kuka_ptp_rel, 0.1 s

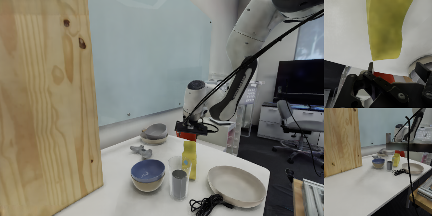R joints -1 17 -14 -132 -68 164 111, 569 -150 154, 32 -40 -86, 86 50 9, 87. Camera 185 522 463, 64 -75 -19, -76 -65 0

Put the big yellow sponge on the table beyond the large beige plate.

PTP_REL {A1 0.04, A2 -0.57, A3 0.08, A4 -0.23, A5 0.57, A6 -0.30, A7 -0.60}
